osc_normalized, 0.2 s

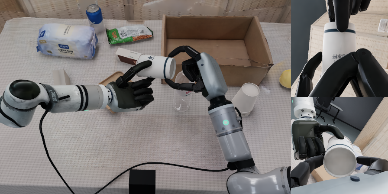R 377 -42 266, 18 98 -7, 87 -13 48, 53, tips -1 96 123, -13 138 143, -18 80 87, -32 84 75, -49 86 65. L 385 3 254, 74 -53 42, 31 -29 -91, 57, tips 21 87 128, 42 134 145, 31 82 79, 47 86 69, 60 82 58. Camera -11 -21 729, 55 6 -84, 6 -100 -4

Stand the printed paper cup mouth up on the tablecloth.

[0.000, 0.000, -0.002, 0.000, 0.000, 0.000, -0.07, 0.000, 0.000, 0.000, 0.000, 0.000, 0.000, 0.000, 0.000, 0.000, 0.000, 0.000, 0.000, 0.000, 0.000, 0.000, 0.000, 0.000, -0.002, 0.000, 0.000, -0.001, -0.10, 0.000, 0.000, 0.000, 0.000, 0.000, 0.000, 0.000, 0.000, 0.000, 0.000, 0.000, 0.000, 0.000, 0.000, 0.000]
